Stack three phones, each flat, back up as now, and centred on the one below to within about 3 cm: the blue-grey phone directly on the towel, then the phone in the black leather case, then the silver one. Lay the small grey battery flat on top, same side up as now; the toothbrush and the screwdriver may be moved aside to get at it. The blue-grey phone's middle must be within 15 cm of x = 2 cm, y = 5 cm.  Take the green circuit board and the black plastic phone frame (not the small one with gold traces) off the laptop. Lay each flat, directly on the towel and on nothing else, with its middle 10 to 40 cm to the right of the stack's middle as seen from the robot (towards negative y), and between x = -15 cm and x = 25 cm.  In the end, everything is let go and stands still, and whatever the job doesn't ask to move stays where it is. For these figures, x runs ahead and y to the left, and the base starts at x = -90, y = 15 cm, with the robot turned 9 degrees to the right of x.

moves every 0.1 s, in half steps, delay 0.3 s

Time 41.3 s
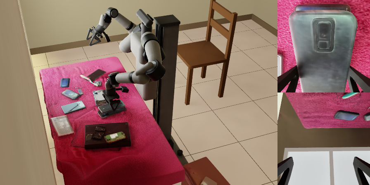C535 R423773783433571476533499406089e513779811 L469818664500600500549500413070e529722616

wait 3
L499510502
L499524502
L502526501
L503520503
L499508502500502500521
L499502502500502500521
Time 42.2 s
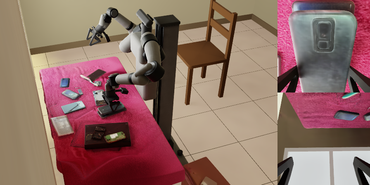C535 R423773783433571476533499406089e513779811 L468820664499600500549500413070e528724616

L502498501501500498520
L502498501501500498505
hold
hold
hold
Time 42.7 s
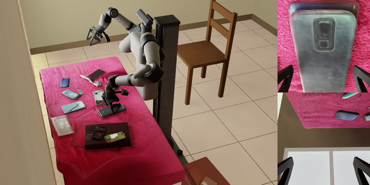C535 R423773783433571476533499406089e513779811 L468823664499600500549500413089e527725615

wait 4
L500482500
L501466498
L493444495
L489432494
L468442499
